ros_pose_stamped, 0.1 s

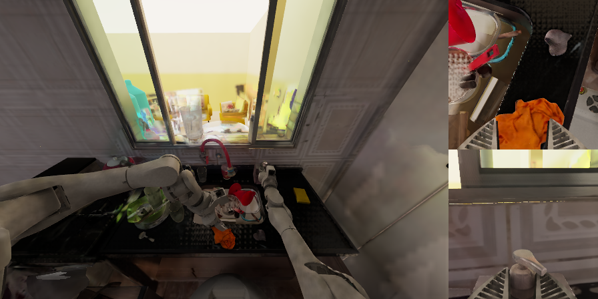R 751 -258 156, 98 -13 -13, -14 -99 -2, 27. L 367 38 135, 14 -35 -92, -93 -36 0, 52. Base. Camera 60 26 743, 84 0 -55, 0 -100 0
right_pose: {position: {x: 0.7510, y: -0.2576, z: 0.1563}, orientation: {x: 0.749, y: -0.057, z: 0.659, w: 0.040}}
right_gripper: {position: 0.0266}
left_pose: {position: {x: 0.3672, y: 0.0380, z: 0.1353}, orientation: {x: 0.808, y: -0.556, z: 0.160, w: 0.109}}
left_gripper: {position: 0.0522}
base: {forward: 0.0000, left: 0.0000, turn_left: 0.000}

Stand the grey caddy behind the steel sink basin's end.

right_pose: {position: {x: 0.7653, y: -0.2456, z: 0.1611}, orientation: {x: 0.749, y: -0.046, z: 0.660, w: 0.041}}
right_gripper: {position: 0.0159}
left_pose: {position: {x: 0.3673, y: 0.0380, z: 0.1353}, orientation: {x: 0.808, y: -0.556, z: 0.160, w: 0.109}}
